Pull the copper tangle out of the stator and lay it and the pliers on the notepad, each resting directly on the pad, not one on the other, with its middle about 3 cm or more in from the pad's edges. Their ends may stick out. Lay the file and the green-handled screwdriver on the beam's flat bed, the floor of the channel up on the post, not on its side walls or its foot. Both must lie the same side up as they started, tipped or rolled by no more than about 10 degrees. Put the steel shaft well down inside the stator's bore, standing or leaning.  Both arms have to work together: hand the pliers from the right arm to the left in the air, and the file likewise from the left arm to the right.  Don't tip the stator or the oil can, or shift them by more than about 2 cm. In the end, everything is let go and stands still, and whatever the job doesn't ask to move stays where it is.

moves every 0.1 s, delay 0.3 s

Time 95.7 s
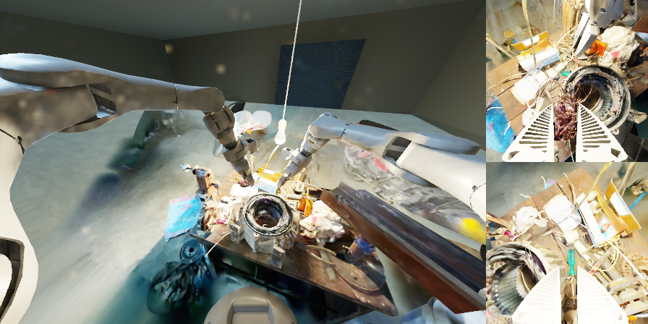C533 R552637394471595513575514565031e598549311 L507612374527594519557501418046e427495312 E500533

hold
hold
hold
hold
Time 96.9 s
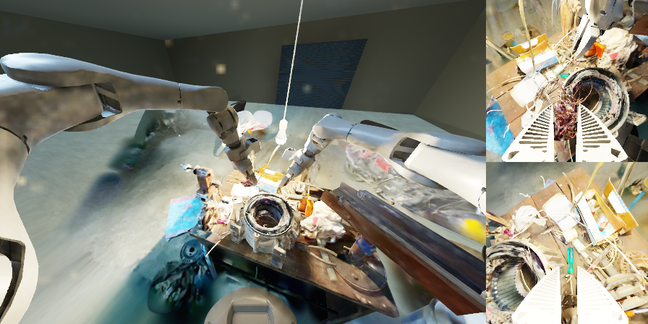C533 R557637393471595513576514564031e602549309 L512612374528594520555501417045e430495313 E500533

R525500489500503500500 L523501492500503500490 B509517520
R525500489500503500500 L523501491e513506505 B509517520
R525500489500503500500 L523501491499502500490e513507505 B509518520
R525500489500503500500 L520505489498503501490 B509518519
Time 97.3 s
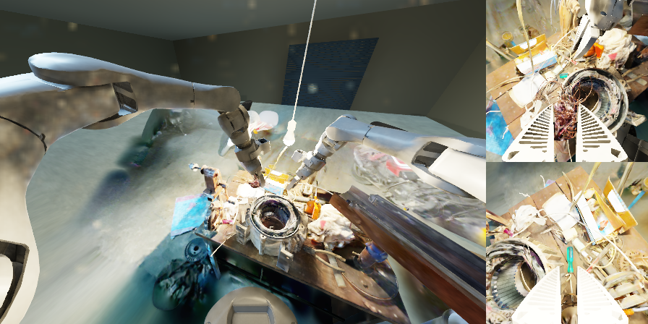C533 R566637389471595514578515561031e609549303 L520611372529594518552501415045e436495314 E500533

R524499489500503501500 L521504490499503501490 B508518520
R523499488500503501500 L522502490499503500490 B508518520
R523499488500503500500 L522501490499503500490 B508518520
R524500488500503500500 L522501489499503500490 B508518520
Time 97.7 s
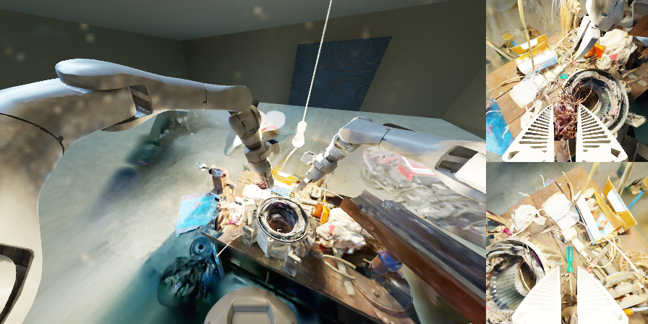C533 R577637384472595515580514558031e617549297 L531611369529594517549501413045e443497316 E500533

R524500488500503500500 L522501488499503500490 B508518520
R523499488500503500500e511503483 L522502488499503500490 B507518520
R522499487500503501500e511503483 L522502489500503500490 B507518520
R526505482499503500500 L522501488499503500490 B507518520
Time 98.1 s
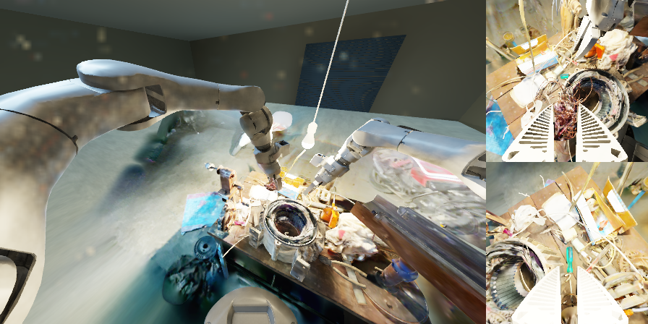C533 R587637379473595516583514554031e622548290 L539611366530594516545501411045e449497317 E500533

R526502485500503499500 L522501489499503500490 B507518519
R524499487500503499500 L522501488499503501490e517507501 B507518519
R523499487500503500500 L521502488500503501490e516508501 B507518520
R522499486 L518505488500503501490 B508518520
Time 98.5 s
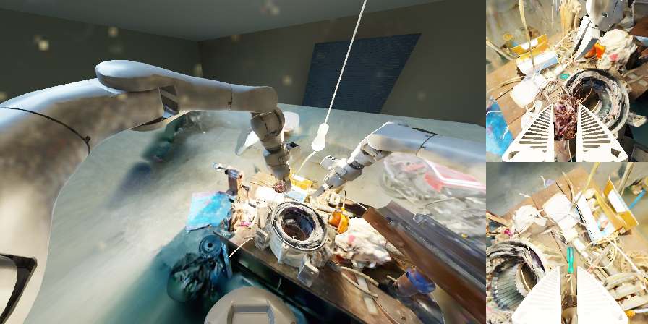C533 R594637374472595517584515551031e626548284 L547611363531594515542501409045e455497317 E500533

R522500485500503500500 L519503489500503501490 B508518520
R525501485500503500500 L520501490500503501490 B508519520
R524501484500503500500 L520501488499503500490 B508519519
R524502484500503499500 L520501488499503500490 B507519519
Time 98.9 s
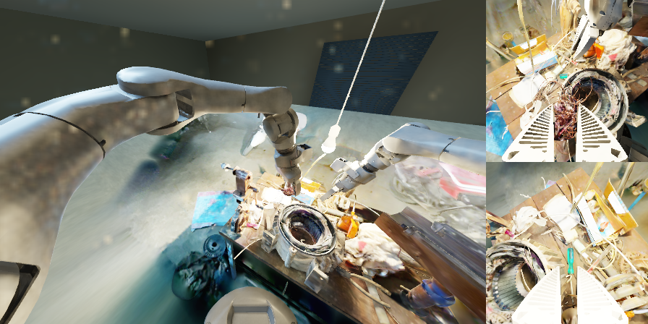C533 R604636368473594519587515548031e631546276 L557612358532594513538500407045e463499317 E500533

R523502483499503499500 L520502489500503501490 B507519520
R522502483499503500500 L520502488500503501490 B507518520
R522502483 L520501487500503501490e517506496 B508518520
R515502489 L511501492e509505499 B506514514
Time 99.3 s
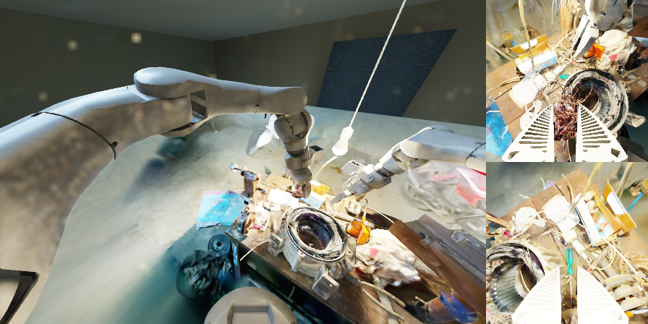C533 R613636363474594520588515545031e633544270 L565611355532594512535500406045e469500316 E500533

R507505493 L501504495 B504510508
R502510489 L497502500 B502507504
R502510489 L497502500
R502507492e500497502 L497502500
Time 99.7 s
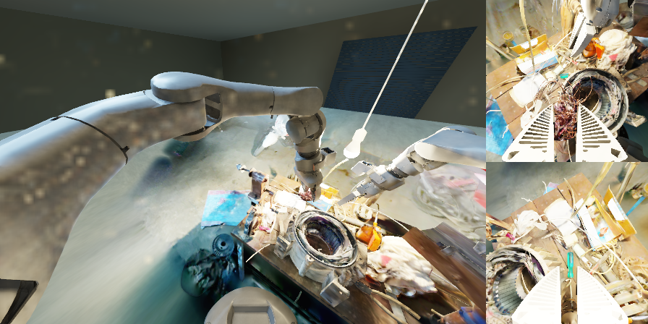C533 R620634360474594522589515543031e635544265 L573611351532594511531500405045e476501314 E500533

R502503496e500496503 L497502500
Re500495504 L498501500
Re500495503
Re500495504
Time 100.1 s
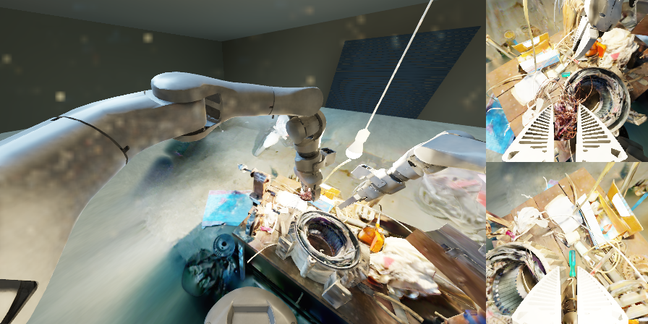C533 R620637357474595520589515542031e635546264 L572611351532594511531500405045e476501314 E500533

Re500495504
Re500495504
R498516504497500499500
R496533508494500499500
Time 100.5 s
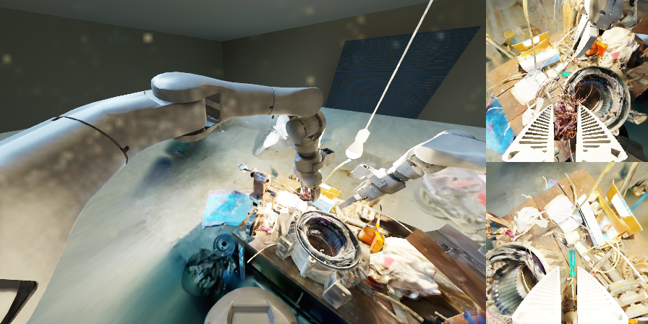C533 R620637357475595520589515542031e635546264 L572612351532594511531500405045e476501314 E500533

R489542510493499500500
R488542513493499499500
R489540513493499499500e473528536
R487539514493499500500
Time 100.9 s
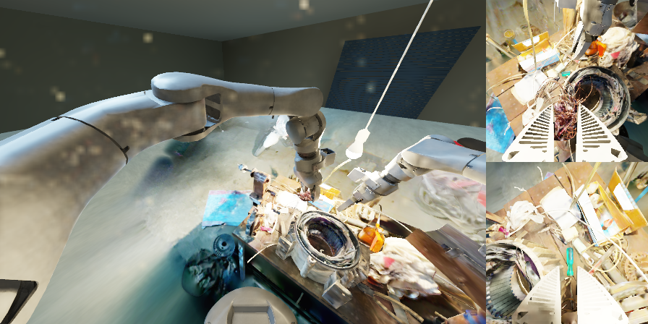C533 R621643358477596516590515541031e633550268 L572612351532594511531500405045e476501314 E500533

R486542512493499500500
R487540515494498499500
R489522513497498500500
R491505509
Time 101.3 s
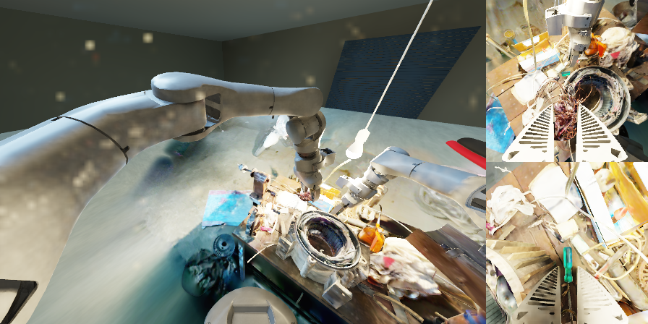C533 R619663362479598504590518540031e621561283 L572612351532594511531500405045e476501314 E500533

R498499504
hold
hold
hold
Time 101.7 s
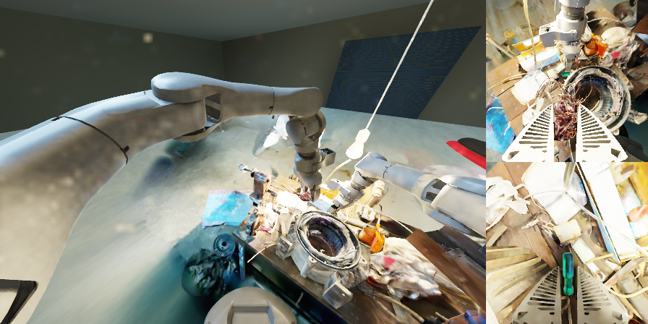C533 R616671365479598499589519540031e612565292 L572612351532594511531500405045e476501314 E500533

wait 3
R498508500500500500506
R496515500500500500506
R494520499
R493520499499499501500
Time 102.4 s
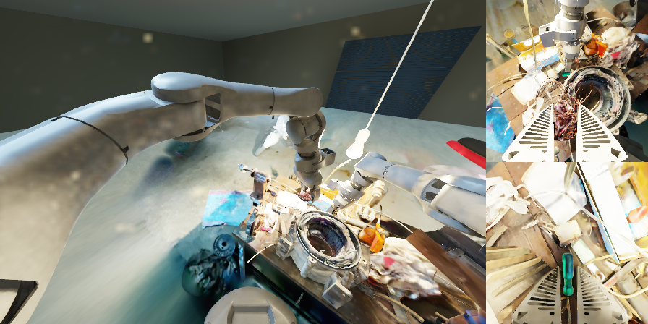C533 R616671365479598499589519541032e611566293 L572612351532594511531500405045e476501314 E500533

R493517499
R494514500
R496513500
R497514498
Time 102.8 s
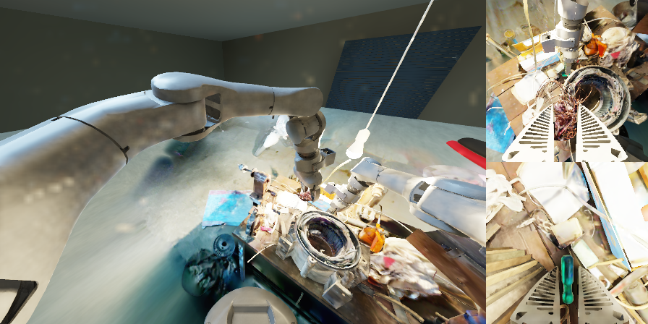C533 R615677365479598499589519541036e608568294 L572612351532594511531500405045e476501314 E500533

R498513498
R498511498
R498506498
R499503498
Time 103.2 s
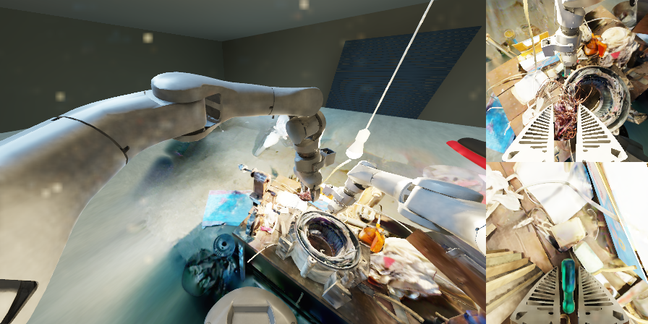C533 R613682366479598499589520542036e603570296 L572612351532594511531500405045e476501314 E500533

R500502499
R501502499
R500502499
hold
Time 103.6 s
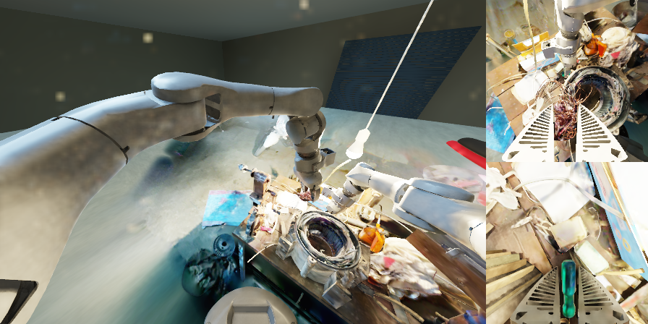C533 R613684365479598499589520542036e602571297 L572612351532594511531500405045e476501314 E500533

hold
hold
hold
R501500499500501500464
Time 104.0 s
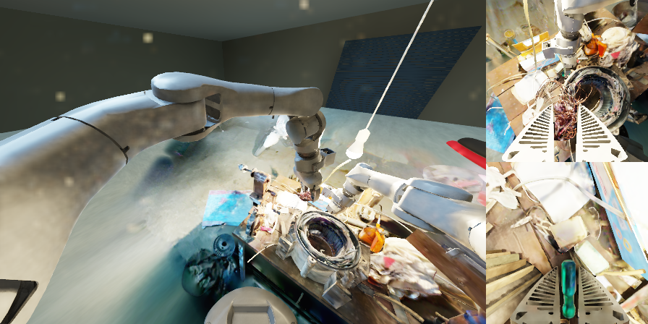C533 R613684365479598499589520542036e601571297 L572612351532594511531500405045e476501314 E500533

R500500499500501500464
R499500500500500501475
R499500501500500501475
R499500501500500500475
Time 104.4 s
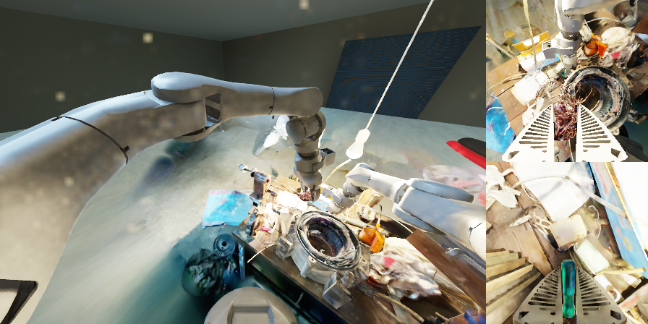C533 R613685365479598498589519542025e602571297 L572612351532594511531500405045e476501314 E500533

hold
hold
hold
hold
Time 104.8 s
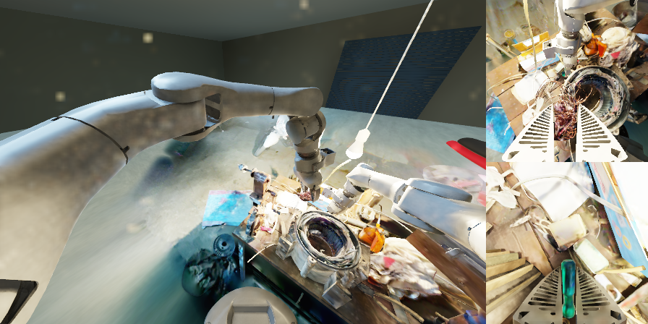C533 R613685365478598499589520541025e601571297 L572612351532594511531500405045e476501314 E500533

hold
hold
R500499501500495500490
R500498502501491500490
R500496504502488500490
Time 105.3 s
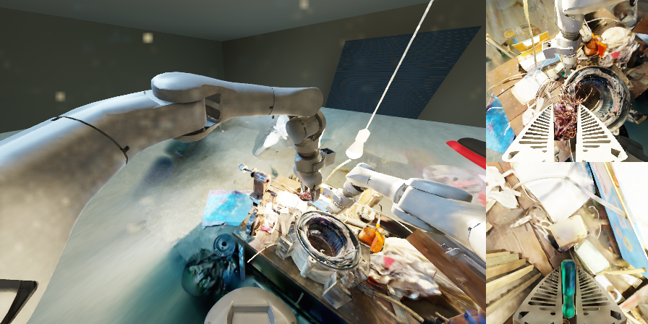C533 R613685365479598499589520541025e601571297 L572612351532594511531500405045e476501314 E500533

R500496504502487500490e505497499
R500491505504487501490
R497484508507488503490
R494478509508492505490
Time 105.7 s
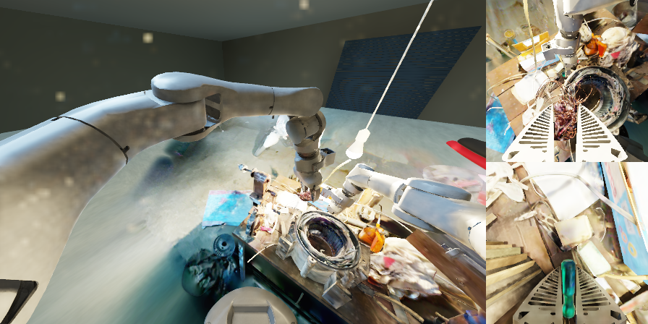C533 R613684365479598497584520550025e602571297 L572612351532594511531500405045e476501314 E500533

R490474512508497507490
R489470513507499506490
R489468512507499504490
R490461507506501501490
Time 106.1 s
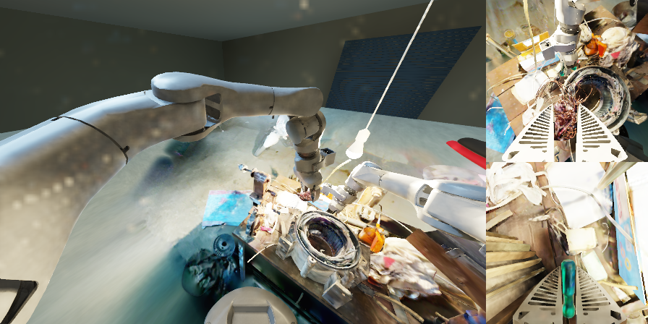C533 R611678368475597502574518565025e611568291 L572612351532594511531500405045e476501314 E500533

R493456503506501498490
R495451500504501497490
R496450498503501497490
R496445499501501498490
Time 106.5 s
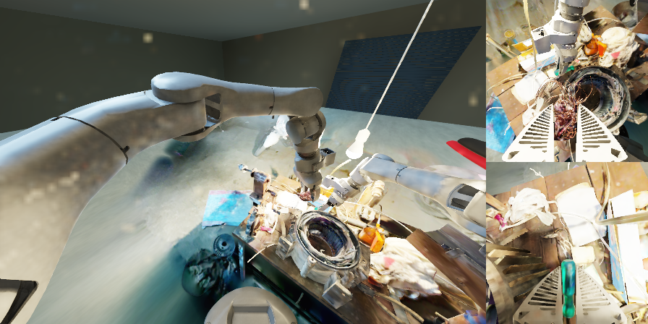C533 R606664372471595511573514567025e620562284 L572612351532594511531500405045e476501314 E500533

R497444497499501498490
R499441497497500498490
R500440495496500498490
R500438496495500498490
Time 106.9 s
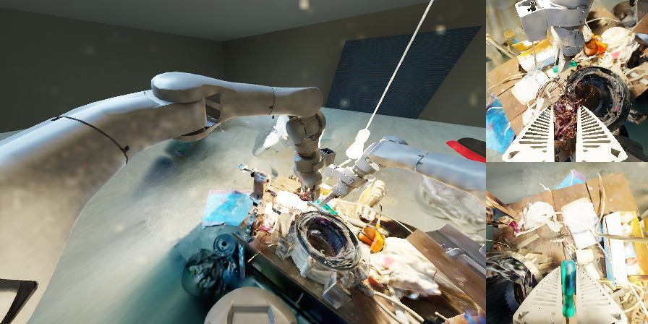C533 R603644369475596512574511567025e626554280 L572612351532594511531500405045e476501314 E500533

R500437495495500499490
R497435498496499499490
R498428503497500499490
R498419505498500499490e493414511
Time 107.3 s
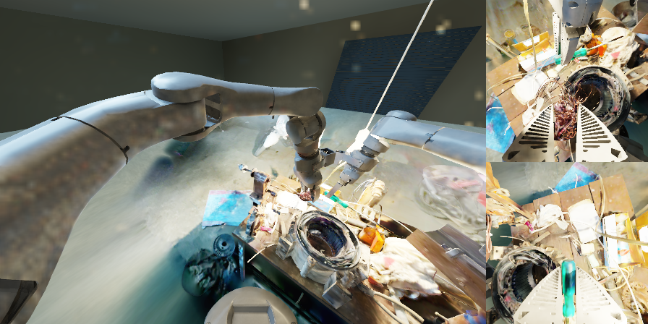C533 R604624363478598502574515566025e627543284 L572612351532594511531500405045e476501314 E500533

R500411506498499499490e485401509
R503429511e487425505
R505449515504500498490e491453501
R501471516506499498490
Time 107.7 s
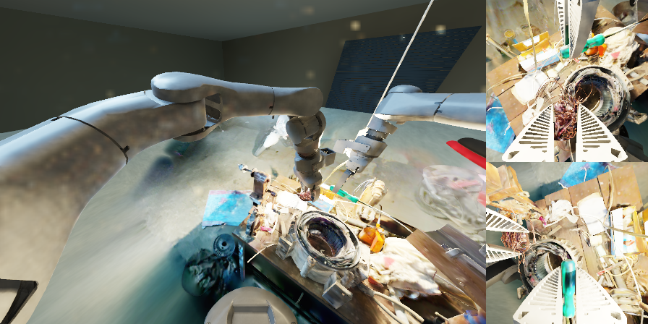C533 R602610358478597492574522564025e627526288 L572612351532594511531500405045e476501314 E500533

R498492505
R498497501
R498499501
hold
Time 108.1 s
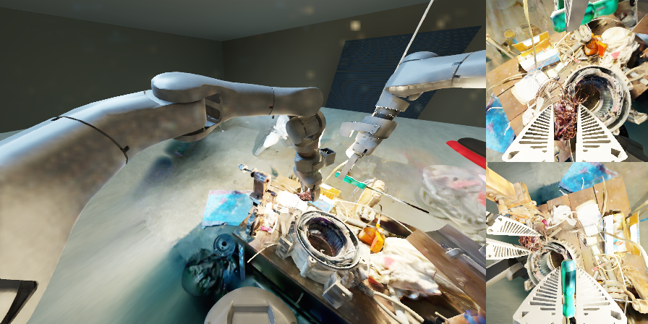C533 R604593360480598493574520565025e624507289 L572612351532594511531500405045e476501314 E500533

hold
L494501503500499500490 B499501495
L488501506500498500490 B499499489
L485500507500497499490 B498498484
L486500506499497499490 B497496481
L486501506499497500490 B497495480
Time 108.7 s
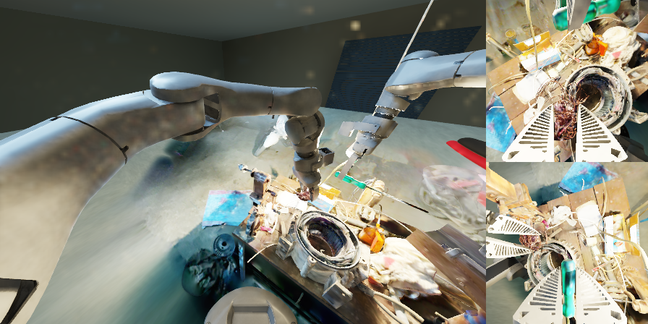C533 R603593360480598493574520565025e624507288 L570612352531594511532501405045e475501314 E500533

L486501505499497500490 B497494480
L485501505500497500490 B497494480
L485501506500497500490 B497493480
L486501505499497499490 B497493480
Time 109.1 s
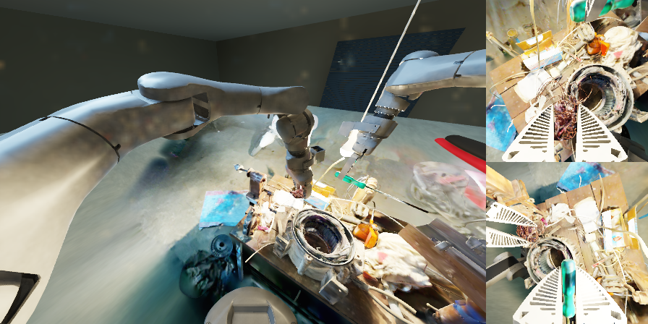C533 R603592360480598493574520565025e624507289 L564611355531594513536501407045e469501316 E500533

L486501505499497499490e483506505 B498493480
L485501505500497500490 B498493480
L484502504499497500490 B498493480
L485502504499497500490 B498492480
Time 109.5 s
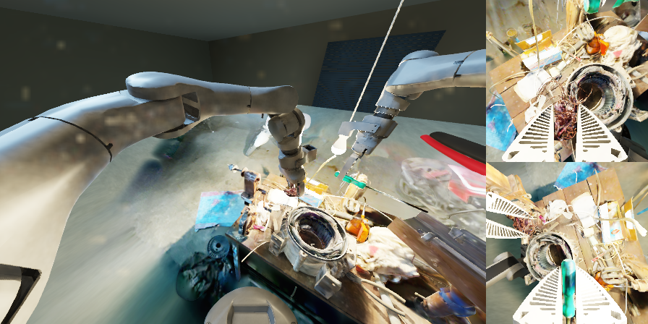C533 R603592360480598493574520565025e624507289 L558611357531594514540501408045e464501317 E500533

L484502504499497500490 B498492480
L485501504499497500490 B498492480
L485501504500497499490 B498492480
L485501504500497499490 B498492480
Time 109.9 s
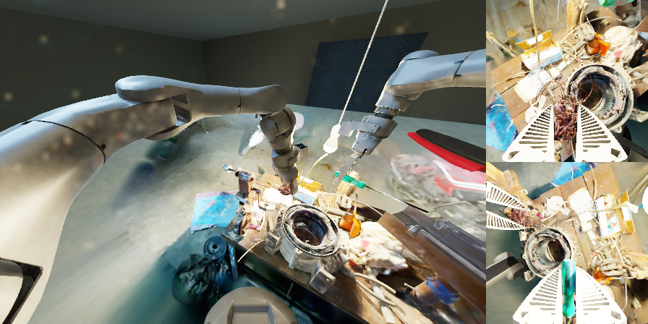C533 R603592360480598493574520565025e624507289 L552611360530594515543501410045e458502318 E500533

L485501504499497500490 B498492480
L485501504499497500490 B498492480
L484501504500497500490e484505501 B498493480
L484500504500497500490 B498493480
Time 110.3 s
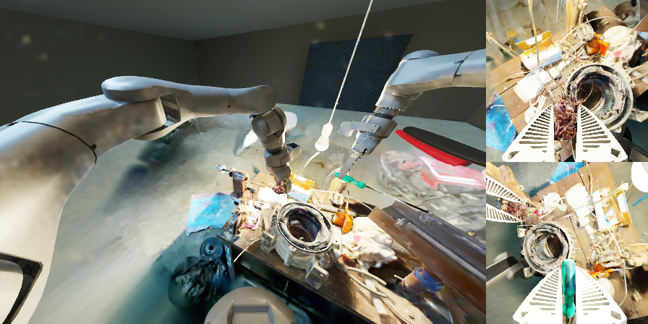C533 R603592360480598493574520565025e624507289 L546612362530594516547501412045e452502319 E500533

L484502502499497500490 B498493480
L484501502 B499492480
L484501502499497499490 B499492480
L483502503499497500490 B499492480
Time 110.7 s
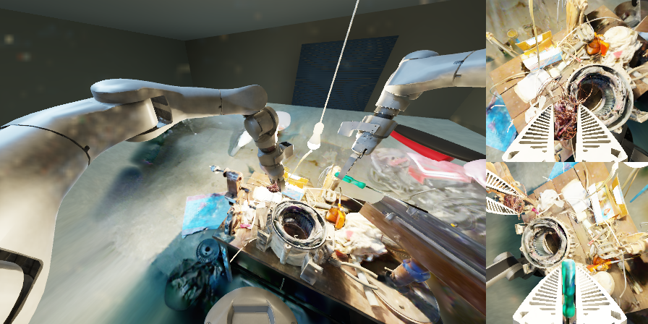C533 R603592360480598493574520565025e624507289 L540611364529594518550501413045e447503319 E500533

L484502503500497500490 B498492480
L484501502500497500490 B498493480
L485500502499497499490 B498493480
L485500503499497499490 B498493480
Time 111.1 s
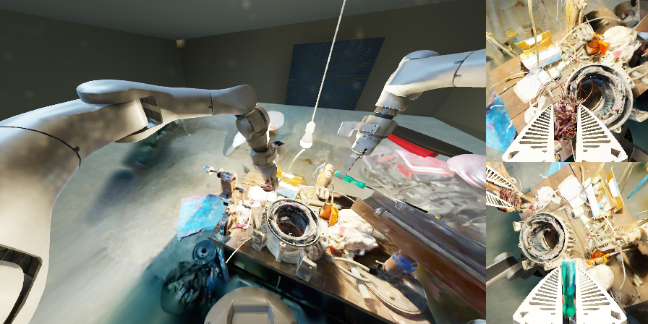C533 R603592360480598493574520565025e624507289 L533612366528594519553501415045e441503318 E500533

L485500503500497500490 B498493480
L484500502500497500490 B498492480
L485499503500497499490e485505497 B498492480
L485500503500496499490 B499492480
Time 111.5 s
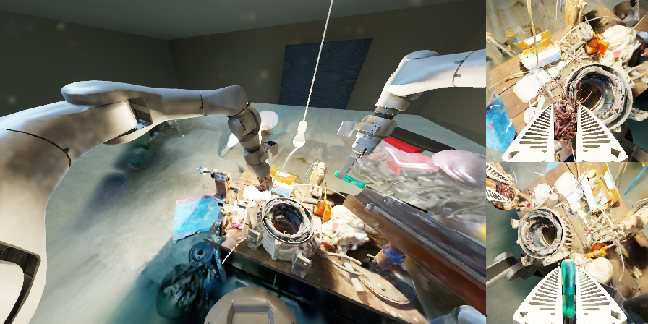C533 R603592360480598493574520565025e624507289 L526612367527594519557500418045e436504317 E500533

L483502500499497500490 B499492480
L484502500499497500490 B499493480
L484501501499497500490 B499493480
L484501501500497500490 B498493480
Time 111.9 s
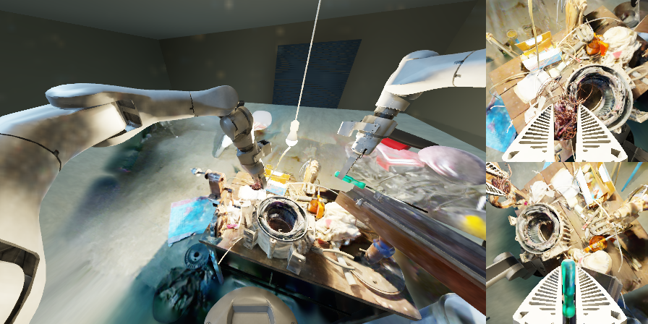C533 R603592360480598493574520565025e624507289 L520611368527594521560501420045e430504316 E500533

L484500501500497500490 B498492480
L484500501500497499490 B498492480
L484499502500497499490 B498492480
L484500502500497500490 B499493480
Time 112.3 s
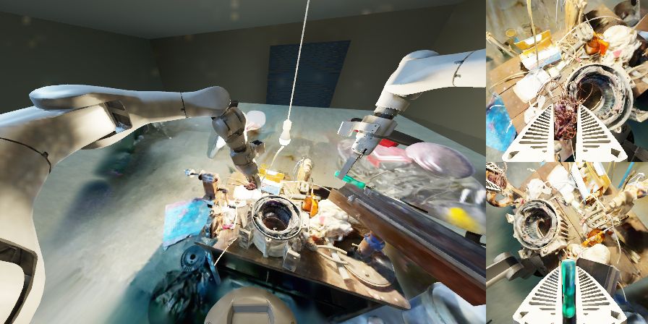C533 R603592360480598493574520565025e624507289 L514612369526594522563501422045e426505315 E500533

L484500502500497500490 B499493480
L484500500499497499490 B498493480
L484500500499497499490 B498493480
L484500500500497500490 B498493480
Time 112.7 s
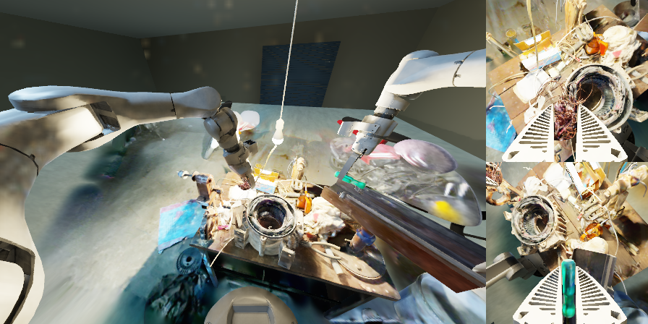C533 R603592360480598493574520565025e624507289 L507612370525594523566501425045e421505312 E500533

L484500499500497500490 B498493480
L484500499500497500490e487506494 B498493480
L484500500500497500490e487506494 B498493480
L483503497499497500490 B498493480
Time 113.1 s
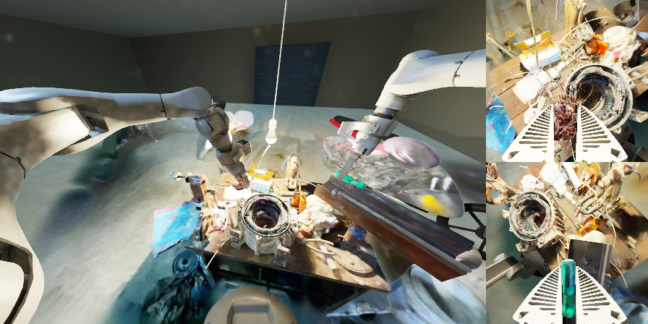C533 R603592360480598493574520565025e624507289 L501612370524594523569500427045e417505310 E500533

L484502497499497500490 B498493480
L484501498499497500490 B497493480
L483501498499497500490 B497493480
L483501498500497500490 B497493480
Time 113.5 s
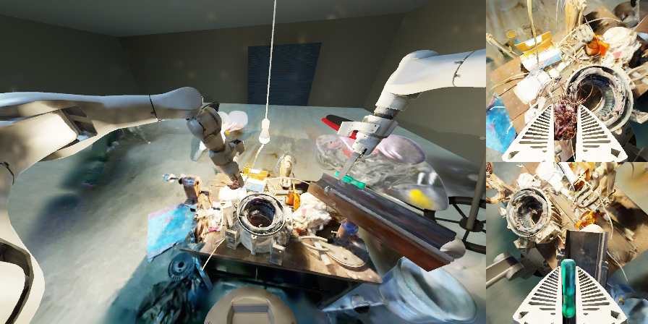C533 R603592360480598493574520565025e624507289 L494611371523594525572501431045e411506307 E500533

L483501497500497499490 B497493480
L484500498499497499490 B497493480
L484500499500497500490 B497493480
L484500499500497500490 B496493480
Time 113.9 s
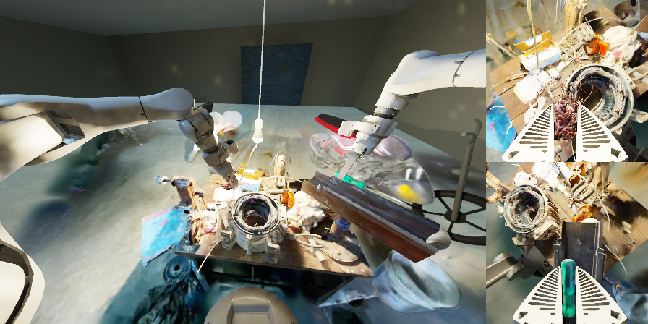C533 R603592360480598493574520565025e624507289 L487612370522594526575501434045e407507304 E500533

L484500498 B496493480
L484500498500497500490 B496493480
L483500498500497500490 B496494480
L484500498500497500490 B496494480
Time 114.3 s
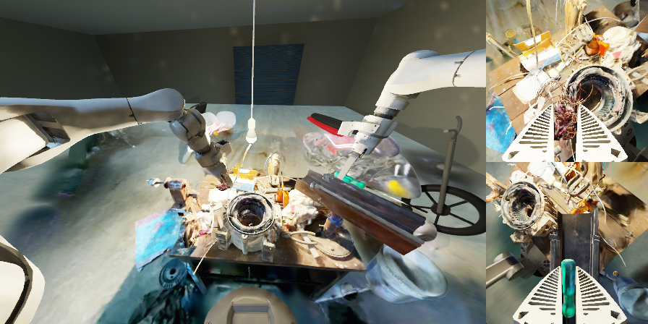C533 R603592360480598493574520565025e624507289 L480612370521594526577500437045e403507301 E500533

L491500498 B496495486
L496500499 B497496491
hold
hold
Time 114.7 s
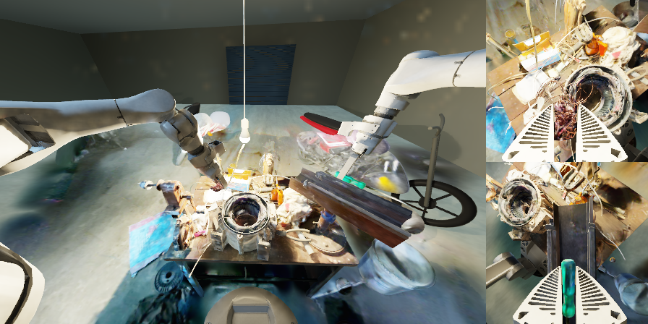C533 R603592360480598493574520565025e624507289 L474612369520594527580501439045e399508297 E500533

hold
hold
hold
R494500504499499500490 B498497494
